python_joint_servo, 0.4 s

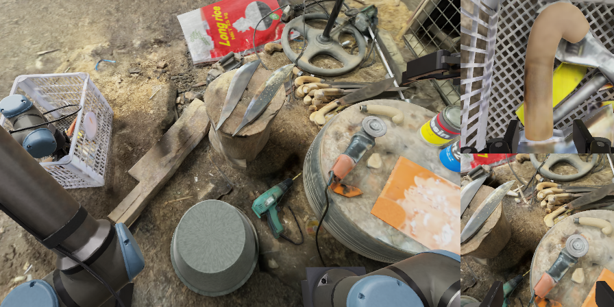R joints -73 -54 -111 -78 83 16, 370 -391 643, 48 0 -88, -2 -100 0, 87. L joints -50 -130 -116 -28 93 -63, 476 572 87, -8 4 -100, 97 21 -7, 54. Camera 62 -33 982, 44 -1 -90, -1 -100 1
right.servo_j([-1.271, -0.936, -1.944, -1.369, 1.448, 0.281])
right.gripper.move(0.087)
left.servo_j([-0.880, -2.267, -2.017, -0.487, 1.632, -1.102])
left.gripper.move(0.054)

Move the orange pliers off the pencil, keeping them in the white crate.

right.gripper.move(0.088)
left.servo_j([-0.867, -2.216, -1.912, -0.607, 1.554, -1.242])
left.gripper.move(0.060)
